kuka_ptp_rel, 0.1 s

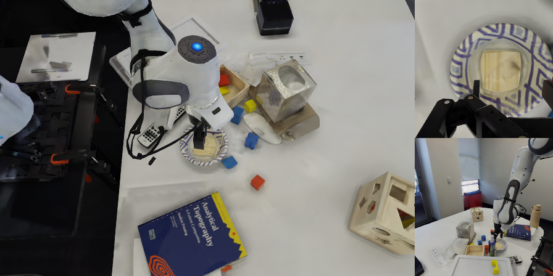R joints -8 42 2 -129 -10 171 12, 499 -31 83, 0 0 -100, 18 98 0, 74. Camera 493 -391 783, 3 44 -90, 100 -8 -1

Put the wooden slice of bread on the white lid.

PTP_REL {A1 0.04, A2 0.12, A3 -0.06, A4 0.07, A5 0.11, A6 0.05, A7 -0.06}
GRIP(73.5)
